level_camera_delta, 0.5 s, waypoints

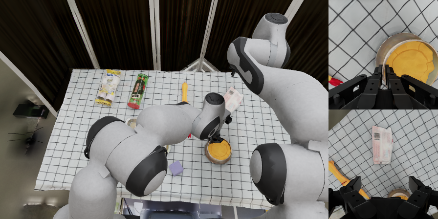R 341 795 555, 0 100 -1, 80 0 -61, 85. L 222 1017 356, 12 98 -15, 66 -19 -73, 6. Camera 1077, -1 89 46, 100 1 0

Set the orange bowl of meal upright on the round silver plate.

R500500500500500500500 L503498503502499501495
